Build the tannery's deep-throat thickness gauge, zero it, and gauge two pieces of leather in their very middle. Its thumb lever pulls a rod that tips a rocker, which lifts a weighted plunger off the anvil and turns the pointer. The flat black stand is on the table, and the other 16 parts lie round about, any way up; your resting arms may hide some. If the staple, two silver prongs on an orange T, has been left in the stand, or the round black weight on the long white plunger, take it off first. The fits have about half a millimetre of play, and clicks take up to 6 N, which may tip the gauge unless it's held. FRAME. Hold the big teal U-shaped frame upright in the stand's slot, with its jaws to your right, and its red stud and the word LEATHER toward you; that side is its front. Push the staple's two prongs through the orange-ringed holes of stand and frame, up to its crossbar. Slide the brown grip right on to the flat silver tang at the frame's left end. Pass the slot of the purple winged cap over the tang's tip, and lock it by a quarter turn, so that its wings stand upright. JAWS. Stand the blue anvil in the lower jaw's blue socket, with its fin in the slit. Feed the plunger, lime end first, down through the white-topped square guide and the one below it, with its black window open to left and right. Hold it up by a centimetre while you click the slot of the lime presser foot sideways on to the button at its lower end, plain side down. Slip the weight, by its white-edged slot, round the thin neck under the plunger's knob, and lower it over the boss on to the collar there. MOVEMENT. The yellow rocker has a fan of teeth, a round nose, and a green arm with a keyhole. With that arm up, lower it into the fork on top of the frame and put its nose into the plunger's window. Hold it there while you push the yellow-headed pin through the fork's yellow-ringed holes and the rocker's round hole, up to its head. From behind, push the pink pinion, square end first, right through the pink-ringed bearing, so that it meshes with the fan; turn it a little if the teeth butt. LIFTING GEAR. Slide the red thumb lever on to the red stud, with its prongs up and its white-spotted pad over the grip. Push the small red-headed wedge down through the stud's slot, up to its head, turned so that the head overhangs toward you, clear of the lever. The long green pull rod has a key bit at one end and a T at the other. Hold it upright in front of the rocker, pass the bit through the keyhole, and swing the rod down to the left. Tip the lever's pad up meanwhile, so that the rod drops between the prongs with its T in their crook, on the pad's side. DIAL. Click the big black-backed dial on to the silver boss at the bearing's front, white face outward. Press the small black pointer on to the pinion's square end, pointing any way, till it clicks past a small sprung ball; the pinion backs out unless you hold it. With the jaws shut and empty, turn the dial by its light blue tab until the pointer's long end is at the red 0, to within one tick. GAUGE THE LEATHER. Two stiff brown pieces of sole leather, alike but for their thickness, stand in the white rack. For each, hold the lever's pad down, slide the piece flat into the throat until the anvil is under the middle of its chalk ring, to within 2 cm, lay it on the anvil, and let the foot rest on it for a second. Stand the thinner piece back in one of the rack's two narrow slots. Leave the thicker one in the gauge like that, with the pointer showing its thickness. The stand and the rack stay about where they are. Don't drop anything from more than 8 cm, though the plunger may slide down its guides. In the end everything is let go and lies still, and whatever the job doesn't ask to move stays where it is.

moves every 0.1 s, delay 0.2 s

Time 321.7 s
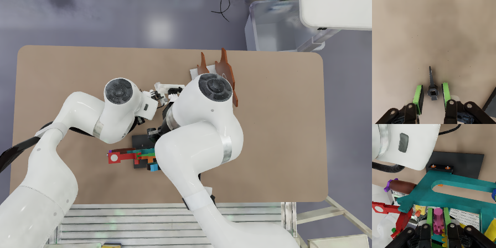C584 R493701253469591472594534508014e566631164 L467754285500600500544500410020e418640187

L500500500500500500483
L500500500500500500483
L500500500500500500483
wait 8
L500492500
L499483500
L494476497501502501490
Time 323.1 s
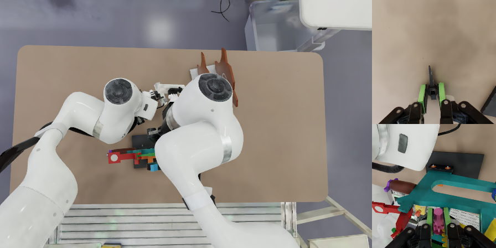C584 R493701253469591472594534508014e566631164 L467754285500600501544500410016e417638186

L489475494502504502490
L482477491503505503490
L479476490503505503490
L473471488505507504490
